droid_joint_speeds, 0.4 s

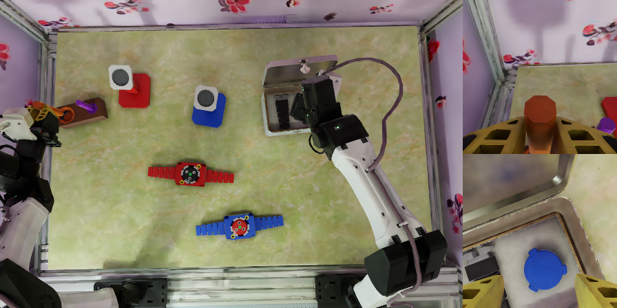R joints 17 121 98 -40 14 30, 505 -196 95, 49 -11 -87, -27 -96 -3, 50. L joints 29 110 58 34 30 11, 495 482 155, 96 -4 -26, -5 -100 -2, 18. Camera 307 20 862, 9 0 -100, -2 -100 0

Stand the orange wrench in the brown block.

[0.00, 0.00, 0.00, 0.00, 0.00, 0.00, 0.47, -0.01, 0.08, 0.02, 0.00, -0.01, -0.01, 0.96]
